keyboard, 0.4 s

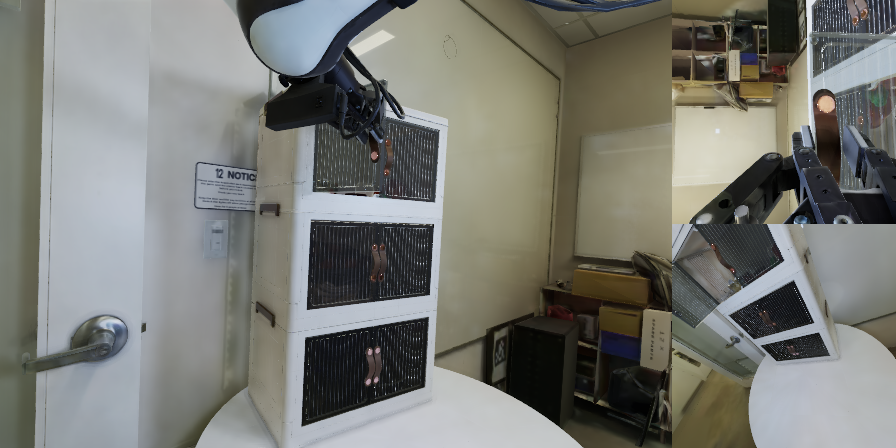R 56 -145 588, 58 43 69, -76 -1 65, 29. Camera 532, 0 3 100, 100 -5 0

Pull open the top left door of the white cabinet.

> a6 r8 s18 z58
